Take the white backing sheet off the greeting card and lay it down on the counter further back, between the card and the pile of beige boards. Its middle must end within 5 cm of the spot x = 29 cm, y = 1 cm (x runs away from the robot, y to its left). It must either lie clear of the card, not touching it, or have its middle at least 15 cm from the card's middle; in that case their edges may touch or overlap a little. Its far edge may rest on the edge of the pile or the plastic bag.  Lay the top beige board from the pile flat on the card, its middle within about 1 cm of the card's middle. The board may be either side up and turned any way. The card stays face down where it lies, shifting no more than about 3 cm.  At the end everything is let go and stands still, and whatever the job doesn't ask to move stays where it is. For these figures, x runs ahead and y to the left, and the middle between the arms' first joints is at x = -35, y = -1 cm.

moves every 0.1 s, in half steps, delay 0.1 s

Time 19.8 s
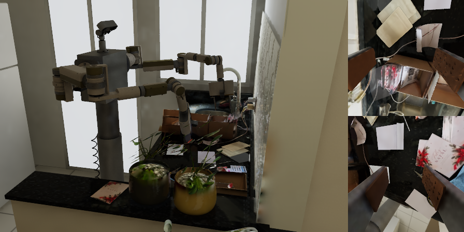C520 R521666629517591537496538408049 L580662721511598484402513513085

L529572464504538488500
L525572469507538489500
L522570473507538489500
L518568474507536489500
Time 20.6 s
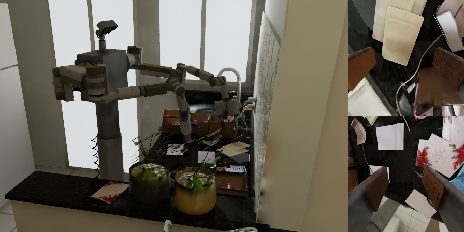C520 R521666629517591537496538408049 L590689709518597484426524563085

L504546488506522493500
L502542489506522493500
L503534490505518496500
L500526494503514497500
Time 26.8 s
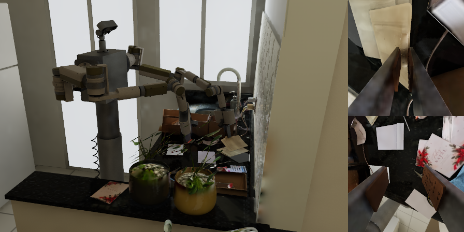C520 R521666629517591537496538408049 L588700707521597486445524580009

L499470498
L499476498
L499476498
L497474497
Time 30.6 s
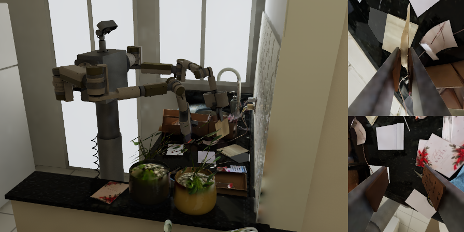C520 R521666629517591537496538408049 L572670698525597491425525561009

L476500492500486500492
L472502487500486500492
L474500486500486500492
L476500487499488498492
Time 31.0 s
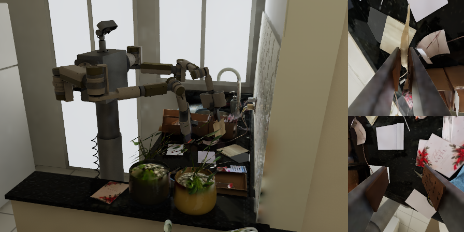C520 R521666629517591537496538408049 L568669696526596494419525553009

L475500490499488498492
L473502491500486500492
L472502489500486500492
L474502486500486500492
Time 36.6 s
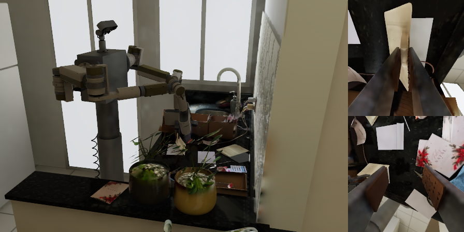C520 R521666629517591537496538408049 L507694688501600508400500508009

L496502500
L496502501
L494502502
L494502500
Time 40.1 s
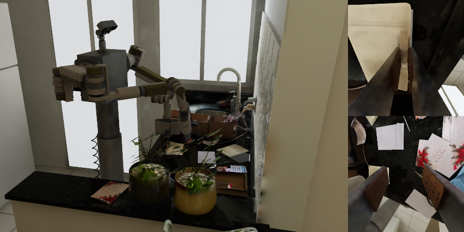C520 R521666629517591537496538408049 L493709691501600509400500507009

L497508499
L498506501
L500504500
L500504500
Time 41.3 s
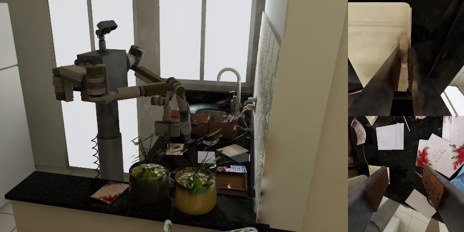C520 R521666629517591537496538408049 L493713691501600509400500507009

L498504501
hold
hold
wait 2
L500498500501500502540
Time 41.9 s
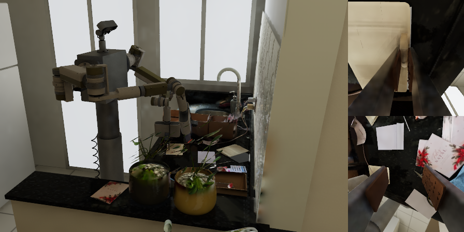C520 R521666629517591537496538408049 L492713691501600509400500507009

L500496500500500500540
L502486499500500500526
L499476498
L501470497
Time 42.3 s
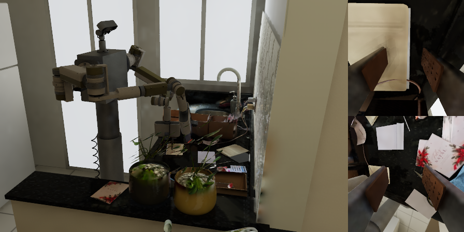C520 R521666629517591537496538408049 L492712691500600509400500507050

L501470497
L499470498
L500472500
L502474499
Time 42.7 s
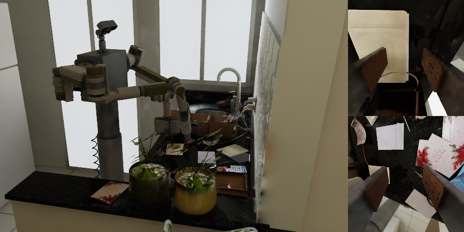C520 R521666629517591537496538408049 L492706690500600509400499507050

L501472497
L501470497
L501470497
L500470500
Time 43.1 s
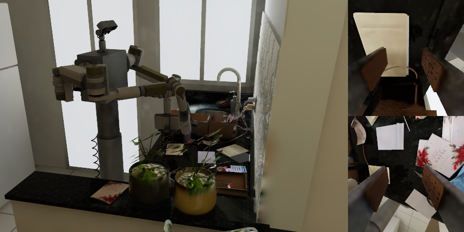C520 R521666629517591537496538408049 L492700690500600509400499507050

L500472500
L500486500
L502496499
hold
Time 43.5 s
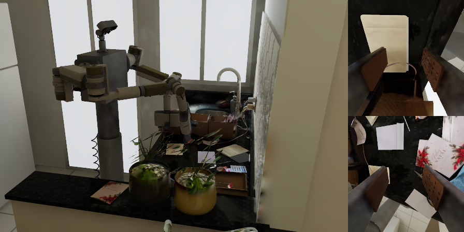C520 R521666629517591537496538408049 L492696690500600508400500507050

hold
hold
hold
hold
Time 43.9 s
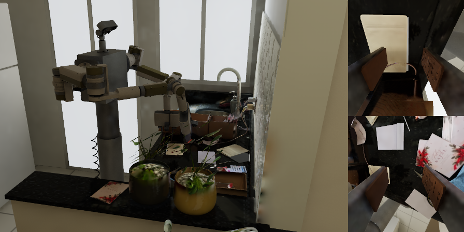C520 R521666629517591537496538408049 L492696690500600508400500507050

hold
hold
hold
hold
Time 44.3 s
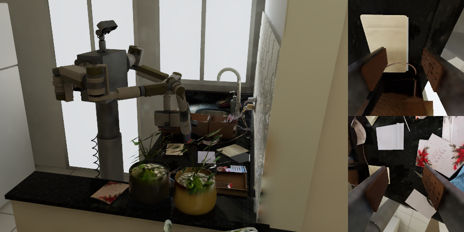C520 R521666629517591537496538408049 L492696690500600508400499507050

hold
hold
hold
hold
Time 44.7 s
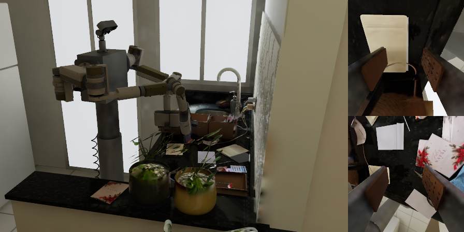C520 R521666629517591537496538408049 L492696690500600508400499507050

done
